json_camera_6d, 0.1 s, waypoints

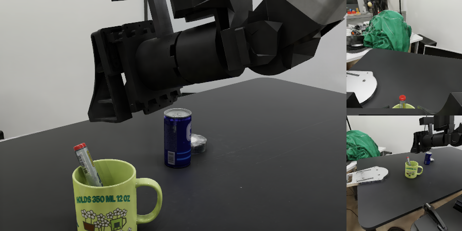R -80 -6 529, -76 9 64, 60 -27 75, 47. Camera 355, 0 -95 -33
{"arm": {"position": [-0.080, -0.006, 0.529], "rotation": [-0.239, -0.959, -0.154, 0.599, -0.270, 0.754], "gripper": 0.047}}

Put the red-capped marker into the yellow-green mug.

{"arm": {"position": [-0.073, -0.006, 0.524], "rotation": [-0.241, -0.959, -0.151, 0.600, -0.269, 0.754], "gripper": 0.048}}
